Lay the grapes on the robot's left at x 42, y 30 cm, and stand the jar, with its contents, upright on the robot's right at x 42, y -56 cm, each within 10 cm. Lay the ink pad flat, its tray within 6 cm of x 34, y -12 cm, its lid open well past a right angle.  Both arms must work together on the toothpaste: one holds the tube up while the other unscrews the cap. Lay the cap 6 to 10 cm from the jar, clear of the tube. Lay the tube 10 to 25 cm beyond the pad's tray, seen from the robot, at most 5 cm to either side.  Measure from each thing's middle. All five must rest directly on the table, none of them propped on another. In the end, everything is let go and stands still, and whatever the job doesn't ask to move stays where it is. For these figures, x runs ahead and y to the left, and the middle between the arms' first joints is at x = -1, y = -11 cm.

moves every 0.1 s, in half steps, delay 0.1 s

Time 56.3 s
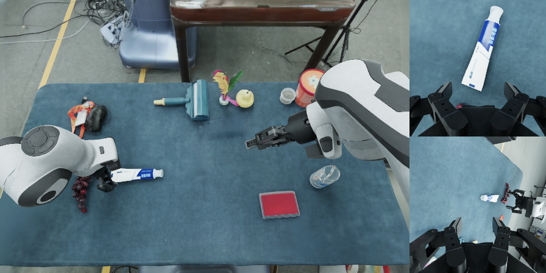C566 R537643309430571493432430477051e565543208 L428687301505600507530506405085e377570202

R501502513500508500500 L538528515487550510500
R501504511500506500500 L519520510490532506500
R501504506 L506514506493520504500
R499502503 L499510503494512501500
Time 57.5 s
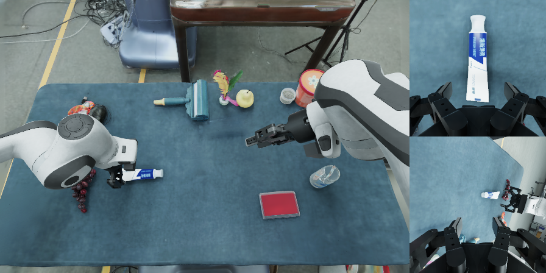C566 R537644311429571496431430480051e565543208 L435691303500600500504500400085e378574214

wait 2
L521522500
L542544501
L559566503
L571576508
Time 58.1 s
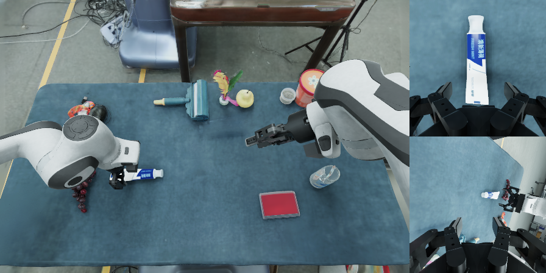C566 R537644311429571496431430480051e565543208 L436694303499600499503499400085e379575217

L559572510
L541564511504494495500
L522540510504494495500
L510520510504494495500
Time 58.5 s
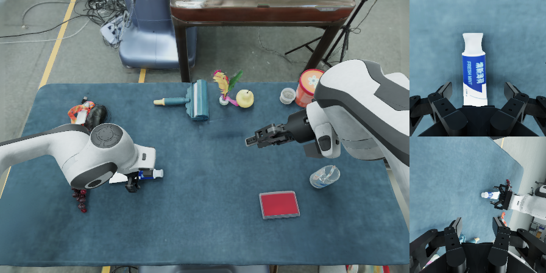C566 R537644311429571496431430480051e565543208 L444705302498600498501498400085e381580227

L506504510504494495500
L506498510505494497500
L507496508505494497500
L508496507505494497500
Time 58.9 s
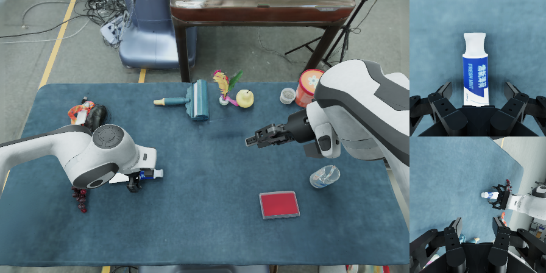C566 R537644311429571496431430480051e565543208 L444707303498600498502498400085e380582228

L506498503503496498460
L504498500503498498460
L503500498502498499460
L501500495500500500460
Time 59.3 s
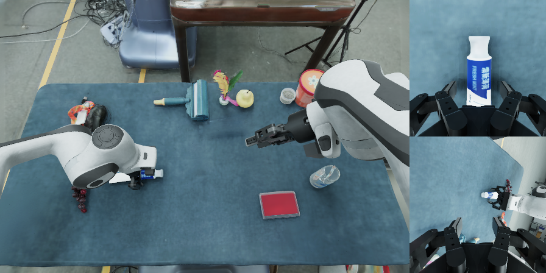C566 R537644311429571496431430480051e565543208 L445707304500600500504500400066e380582228

L501500493500500500460
L499500494500500500460
L500500496500500500460
L499500494500500500467
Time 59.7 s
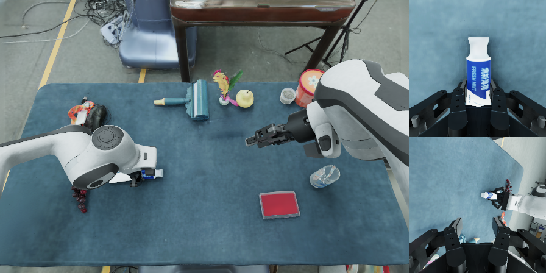C566 R537643311429571496431430480051e565543208 L445707304500600500504500400033e380582228

L499500494500500500467
L499500494500500500467
L499500494
L499500494
L497500495
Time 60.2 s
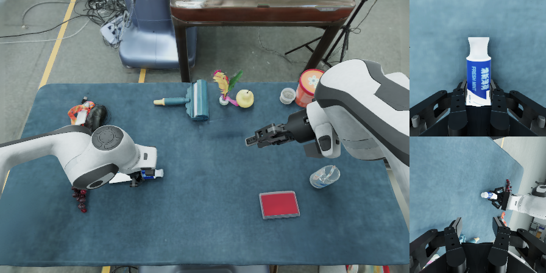C566 R537643311429571496431430480051e565543208 L445707304500600501504501400033e380582228

L498500497
L498502497
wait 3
R468502497 L507468501498500497490
R435504495 L517438502498500492490
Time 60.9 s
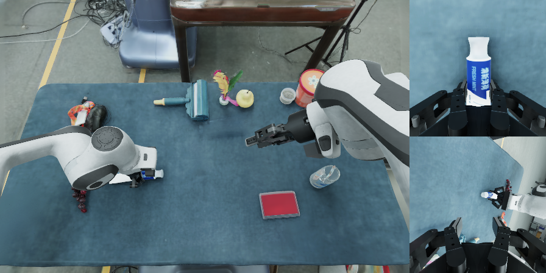C566 R537643310429571496431430480051e564543208 L446707304500600501504501400033e380581227

R398506494 L545392506500500475490
R373508496 L567354512502502460490
R363510498 L589342518504502438490
R363510498 L609344521507504420490
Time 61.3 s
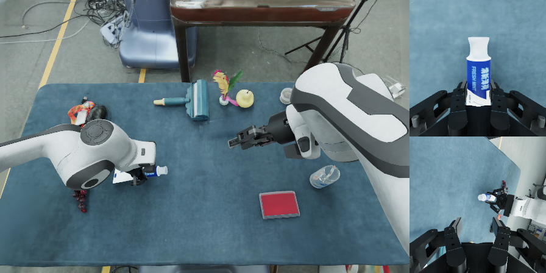C566 R520644309429570494433429478051e562543208 L454691304515599501507500400033e376581221

R370510498501506497500 L614362522508504413490
R377508499502506499500 L614376522507504411490
R400508502502506499500 L597398521506504421490
R422508505502506499500 L581412521505504435490
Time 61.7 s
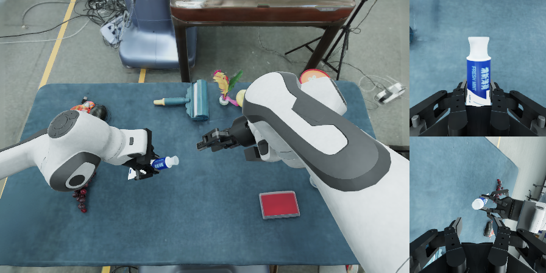C566 R502645307429570494433430478051e559542207 L466677305544590503507500400033e369588214

R455508510499506498500 L554434518504504454490
R480508514499506498500 L532448516505504469490
R493508516499506498500 L516458516505504481490
R497508518500506500500 L507464517505502485490
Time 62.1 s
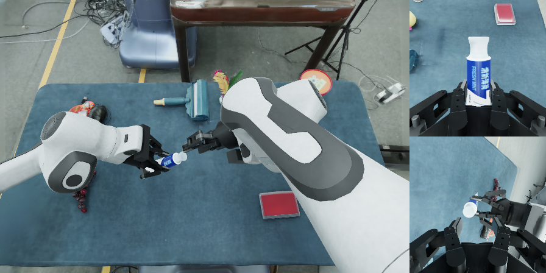C566 R495645306429570494432430477051e557542207 L474672305560580503507499400033e364600213

R496508516500506500500 L503468517506502490490
R496508516 L501470518504502491490
R496508514 L499474514503502494490
R494506510 L498484513
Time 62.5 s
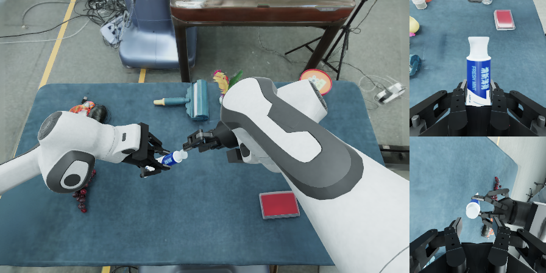C566 R495645307429571496432430478051e557543207 L475669306563578504507500400033e363601212

R495504507 L499494510
R496500505 L500500504
R497496506
R499496505 L502504499
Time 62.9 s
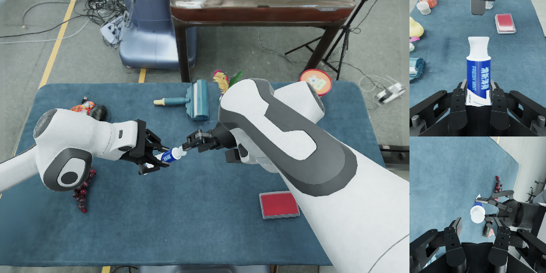C566 R495646308429571496431430479051e557543208 L475667307565576505507501400033e362602212

R500496504 L501506497
L500504500
hold
hold
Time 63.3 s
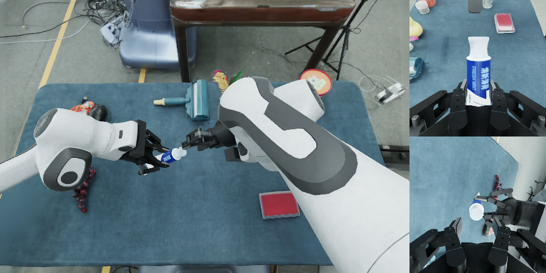C566 R495646308429571497431430479051e557543208 L475667307564576504506501400033e362603212

hold
hold
hold
hold
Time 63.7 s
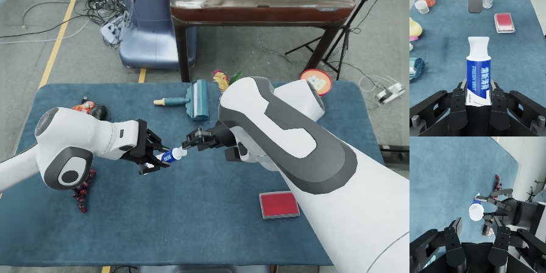C566 R495646308429571497431430479051e557543209 L475667307564577504506501400033e363603212

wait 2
R486516496
R472534495499498498500
R459548496
R452556500
R455552502
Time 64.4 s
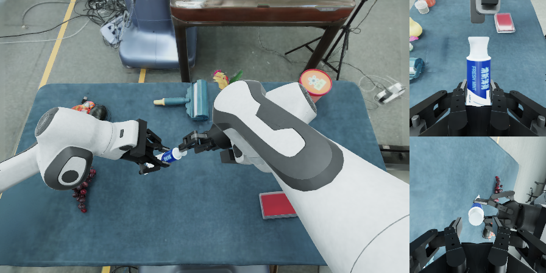C566 R491650307429571495431430480051e556543211 L475667307564577504506501400033e363603213

R459544505
R473528506
R484516509
R493506508506500499500
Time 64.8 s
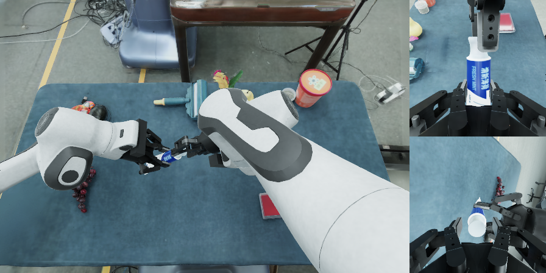C566 R486656307430571494431430481051e555545215 L475667307564577504506501400033e363603213

R496502509506500499500
R497502506506500499500
R496502505
R497504502504500500460
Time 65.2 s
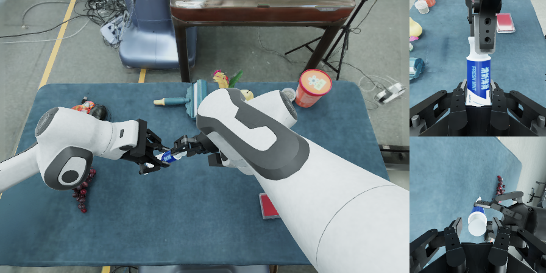C566 R486656308430571495431430481051e554545216 L475667307564577504506501400033e363603213

R498504501503500501460
R502504499502500499460
R504502500500500500462
R503500498500500500471
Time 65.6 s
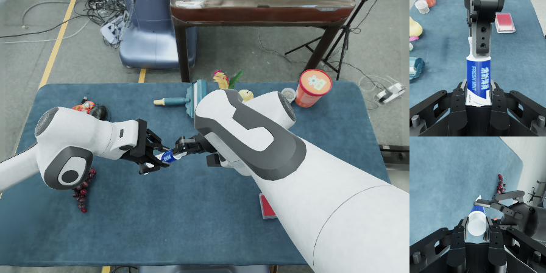C566 R485656308430571496431431479025e554545216 L475667307564577504506500400033e363603213

R502498496500500500475
R502498496500500500475
R502498496500500500475
R502498496
R502498496
R502498496
R502498496
R502498496
R502498496
R502498496
R502498496
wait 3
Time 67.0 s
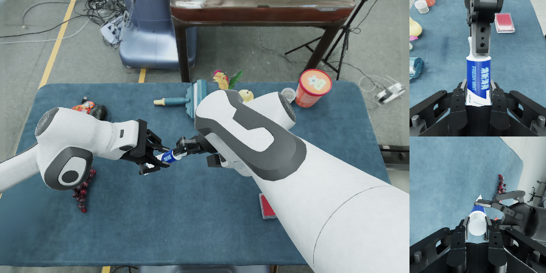C566 R486656308430571496431431479025e554545216 L475668307564577504506500400033e363603213

R500498500513486502490
R500498500526472501490
R500498500549448502490
R500498500566432504490
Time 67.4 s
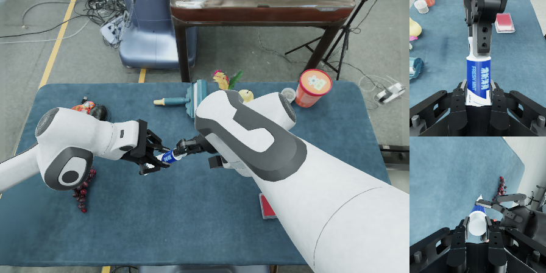C566 R486656308430571496433433468025e554545215 L475668307564577504506500400033e363603213

R500498500581416505490
R500498500590406504490
R502496499595402506490
R503496501597400505490
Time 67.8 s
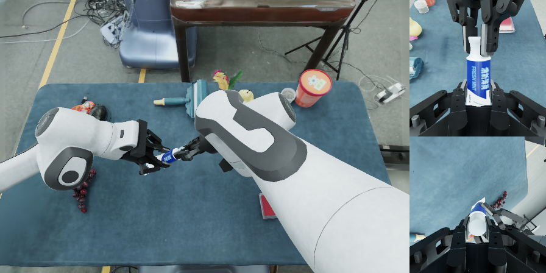C566 R486656308430571496458455421025e554545215 L475668307564577504506500400033e363602213

R503496501598398506490
R503496501600398505490
R503496501600398505490
R502498499597398505490
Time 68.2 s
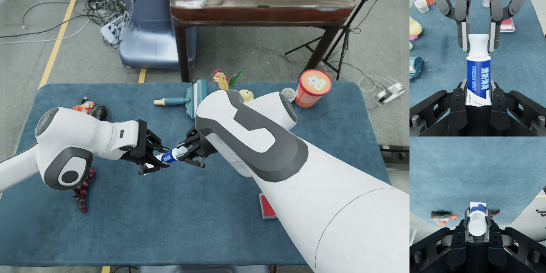C566 R486656308430572497508503400025e554545215 L474668307564577504506500400033e363602212

R509492500597398505490
R516486500597398505490
R525476500590404504490
R531470501584410503490
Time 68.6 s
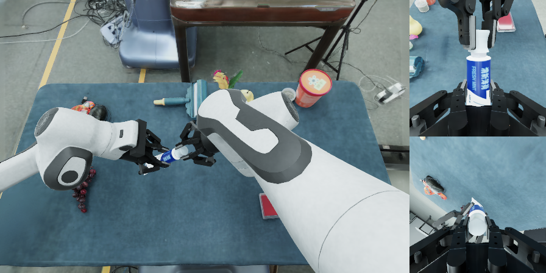C566 R487655308430571497553549431025e555544214 L474668307564577504506500400033e363602212

R537464500573424502490
R538462499560434500490
R536466498546450499490 L503500498
R530474497533460497490 L503500498
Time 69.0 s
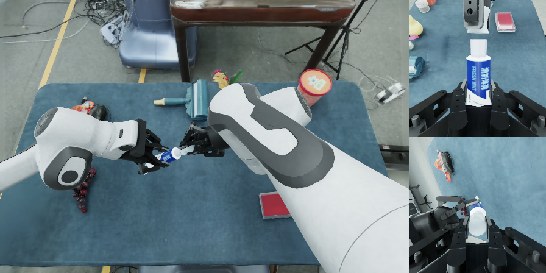C566 R491650309429571498569569477025e556544211 L474668307564577504506500400033e363602212

R519488494520474498490 L503500498
R512498493508484498490 L503500498
R508504493502490496490 L503500498
R508506493498492497490 L503500498
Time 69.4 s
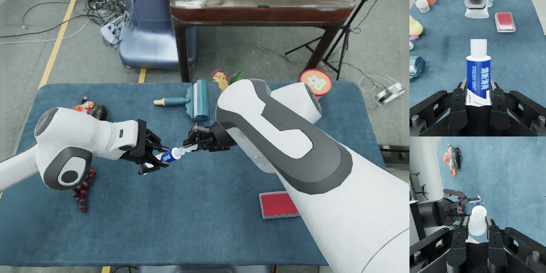C566 R494647309429570499570571493025e557543209 L474668307564577504506500400033e363602212

R506506494498494497490
R506504494498494497490
R505504497
hold
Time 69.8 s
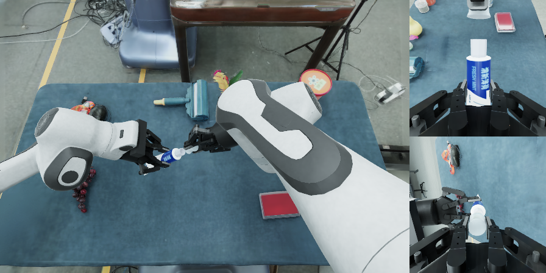C566 R494647308430571497571570495025e557543209 L475668307564577504506500400033e363602212

hold
R497500502
R495498503
R496498505
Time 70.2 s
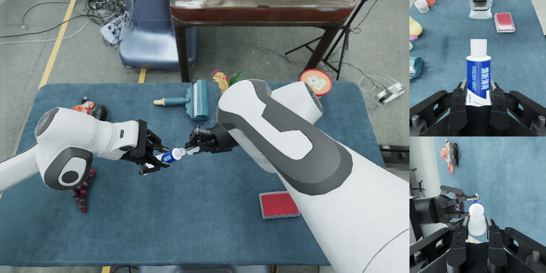C566 R495648307430572496572570495025e557543209 L475668307564577504506500400033e363602212

R499498505
R499498505
R499500505
R498500504
hold
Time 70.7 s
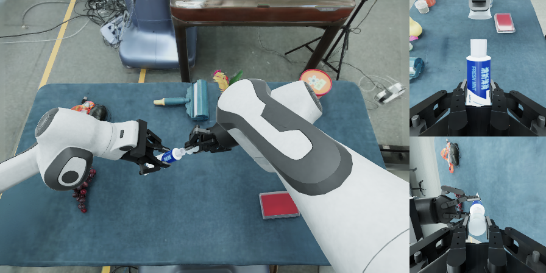C566 R495647308430571496572570496025e557543209 L475667307564577504506500400033e363602212

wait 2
R529512506498502492490
R560520512499500487490
R610532523502500476490
R645540532503500468490
R669546537504500463490
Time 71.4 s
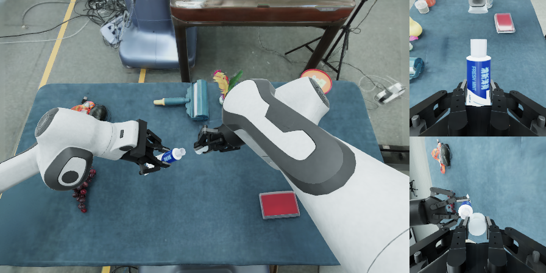C566 R504650309437577496577563496025e558543209 L475667307564577504506500400033e363602212

R676548538503500461490
R674550539503498461490
R672552540505498460490
R672552543507498459490 L520522507500500516490
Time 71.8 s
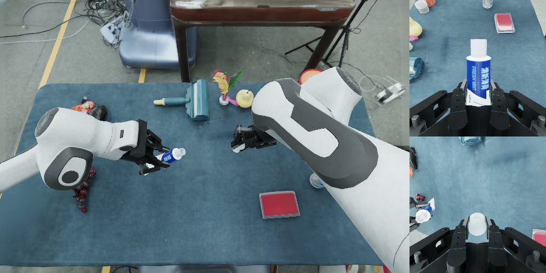C566 R532657314454589496589546498025e561544212 L475667307564577504506500400033e363602213

R670554544507498459490 L542542513498500533490
R671554545507498459490 L568564519497500555490
R671554545507498459490 L583578529496500569490
R668562545506498458490 L587580536499498579490
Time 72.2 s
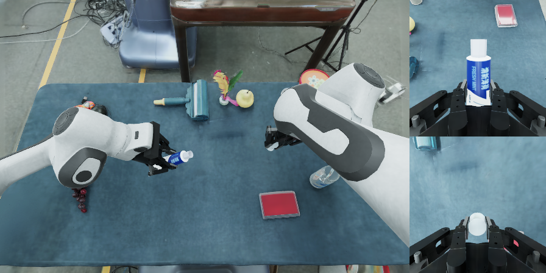C566 R559665318474597497597526500025e564545217 L481673307555583502505499400033e369599221

R666570541506498458490 L579578542502498584490
R649586535505498465490 L566574547503496586490
R633598528506498474490 L554572550505496585490
R612614519504500484490 L542574550506494563490
